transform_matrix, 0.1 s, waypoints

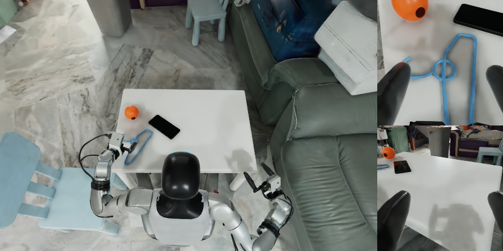R 166 -303 573, 85 53 -3, 53 -85 -1, 78. L 286 271 520, 80 -25 -55, -28 -96 2, 78. Camera -141 -17 1464, 49 0 -87, 5 -100 2
right matrix: 0.033 0.526 0.850 0.166 0.007 -0.850 0.526 -0.303 0.999 -0.012 -0.032 0.573; gripper: 0.078
left matrix: 0.530 -0.283 0.799 0.286 -0.142 -0.959 -0.245 0.271 0.836 0.017 -0.548 0.520; gripper: 0.078

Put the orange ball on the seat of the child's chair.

right matrix: 0.038 0.523 0.852 0.166 0.007 -0.853 0.523 -0.303 0.999 -0.014 -0.036 0.572
left matrix: 0.531 -0.089 0.843 0.351 -0.035 -0.996 -0.084 0.275 0.847 0.015 -0.532 0.528
